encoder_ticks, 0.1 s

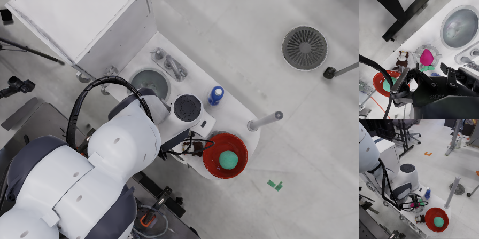R joints 5 72 -4 -95 13 167 27, 580 2 103, 0 0 -100, 57 82 0, 71. Camera 505 -41 1289, 5 5 -100, 69 -72 0
2107,2865,2005,965,2193,3950,2350,71

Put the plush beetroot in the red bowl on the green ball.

2106,2886,2005,986,2191,3948,2352,70
